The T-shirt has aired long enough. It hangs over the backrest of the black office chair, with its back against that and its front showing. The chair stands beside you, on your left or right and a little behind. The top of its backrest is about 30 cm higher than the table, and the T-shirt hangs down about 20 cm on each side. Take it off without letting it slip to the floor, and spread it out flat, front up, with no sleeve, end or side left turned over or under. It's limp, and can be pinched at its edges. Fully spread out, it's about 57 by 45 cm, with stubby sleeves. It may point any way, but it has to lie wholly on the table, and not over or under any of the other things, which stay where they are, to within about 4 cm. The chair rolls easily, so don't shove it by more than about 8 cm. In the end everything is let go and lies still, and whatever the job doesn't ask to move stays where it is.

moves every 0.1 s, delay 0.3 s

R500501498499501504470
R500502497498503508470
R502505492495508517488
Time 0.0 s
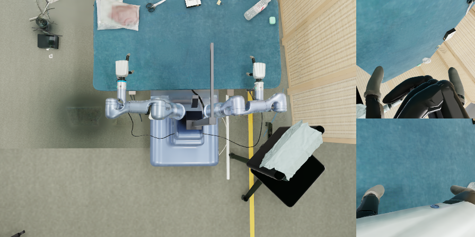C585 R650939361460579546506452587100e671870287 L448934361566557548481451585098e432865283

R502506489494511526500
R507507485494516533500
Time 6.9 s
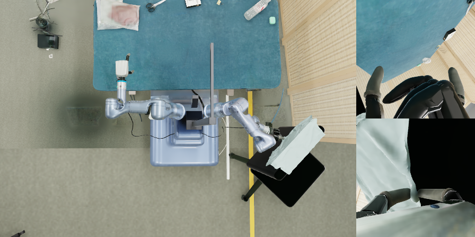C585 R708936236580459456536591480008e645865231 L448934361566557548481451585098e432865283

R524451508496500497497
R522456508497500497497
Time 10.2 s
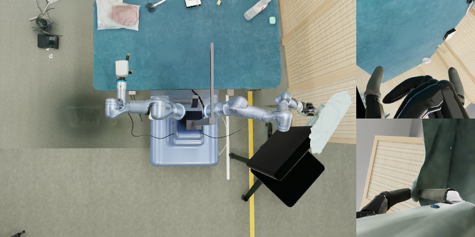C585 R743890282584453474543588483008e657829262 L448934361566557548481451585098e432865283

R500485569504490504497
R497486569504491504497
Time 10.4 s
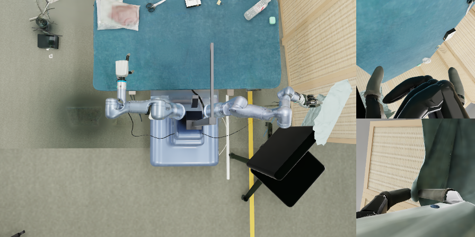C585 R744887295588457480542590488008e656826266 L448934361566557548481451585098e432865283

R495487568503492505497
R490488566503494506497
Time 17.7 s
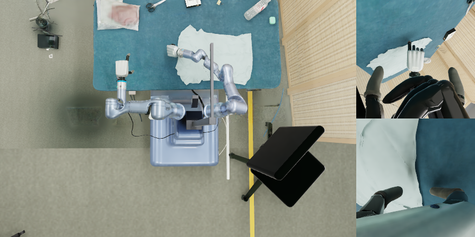C585 R528977395542589520409539515042e597897336 L448934361566557548481451585098e432865283

hold
R497495500500500502500
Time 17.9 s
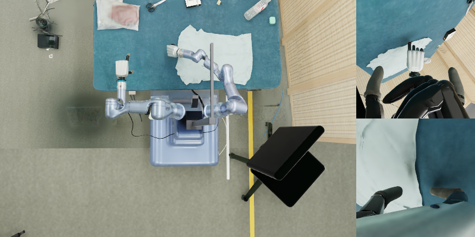C585 R528977394542589520409539515043e597897336 L448934361566557548481451585098e432865283

R493489501500500505500
R490475500500500507500
R490464498501500508500
R497452496502500505500
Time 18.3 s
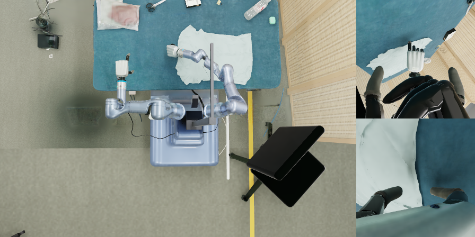C585 R528976394540589520409538514043e598897336 L448934361566557548481451585098e432865283

R505447493e523474513
R506448495e517472512
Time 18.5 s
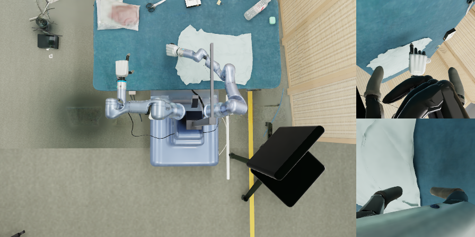C585 R525970394535592519406532514043e601896337 L448934361566557548481451585098e432865283

R506454495
R503468496
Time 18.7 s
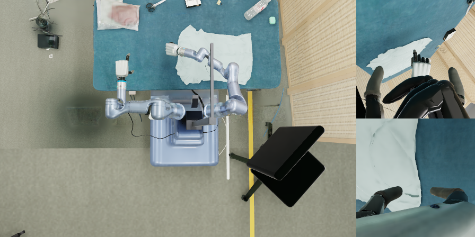C585 R524960392531593519405529515043e606892339 L448934361566557548481451585098e432865283

R501479498
R501492498
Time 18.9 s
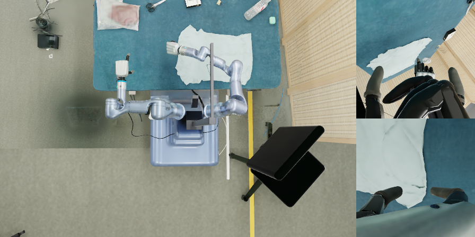C585 R526950391532593520406529515043e609887342 L448934361566557548481451585098e432865283

R499496499
hold
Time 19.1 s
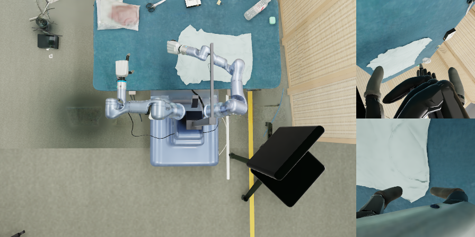C585 R526944390532592521406530515043e610884343 L448934361566557548481451585098e432865283

hold
hold
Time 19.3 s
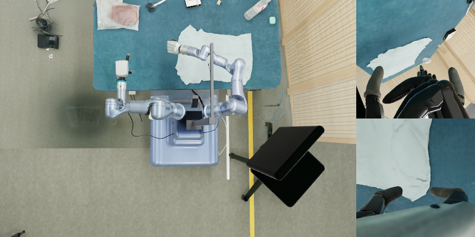C585 R526942390532592521406530515043e611883343 L448934361566557548481451585098e432865283

hold
hold
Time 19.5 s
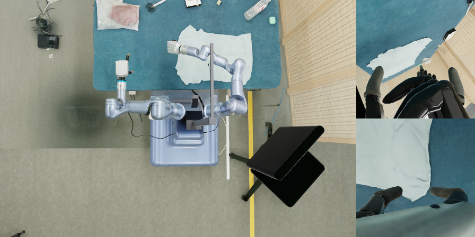C585 R527942390533592521406530515043e611883343 L448934361566557548481451585098e432865283

hold
hold
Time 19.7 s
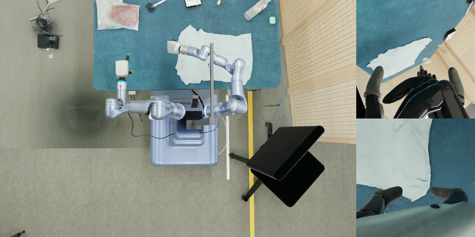C585 R527942390532592521406530515043e611883343 L448934361566557548481451585098e432865283

hold
hold
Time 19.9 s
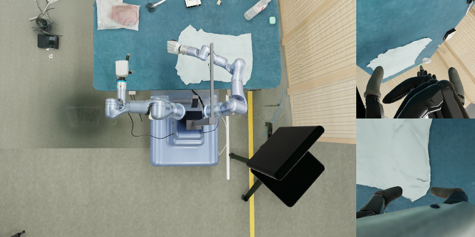C585 R526942390532592521406530515043e611883343 L448934361566557548481451585098e432865283

hold
hold
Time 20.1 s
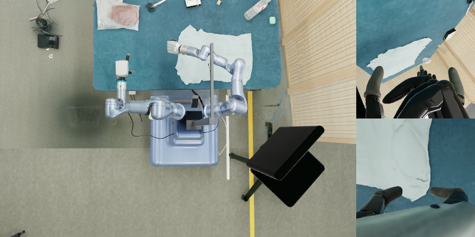C585 R526942390532592521406530515043e611883343 L448934361566557548481451585098e432865283

hold
hold
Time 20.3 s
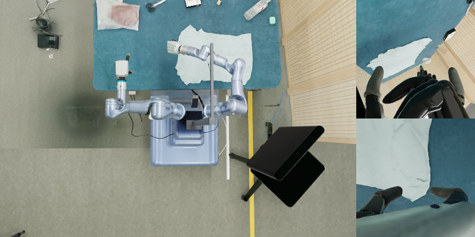C585 R526942390532592521406530515043e611883343 L448934361566557548481451585098e432865283

hold
hold
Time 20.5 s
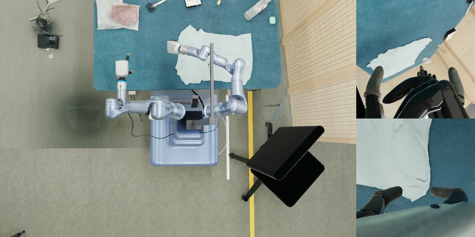C585 R526942390532592521406530515043e611883343 L448934361566557548481451585098e432865283

done
